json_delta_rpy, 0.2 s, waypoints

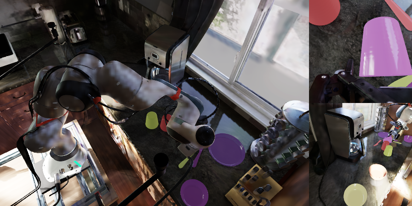R 540 -306 40, 27 37 -89, 83 -56 2, 88. Camera 107 -614 915, 37 54 -76, 82 -57 0

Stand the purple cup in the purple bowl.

{"arm": {"position": {"x": 7.7, "y": 9.8, "z": -3.1}, "rotation": {"roll": 2.4, "pitch": -0.7, "yaw": 0.8}}}
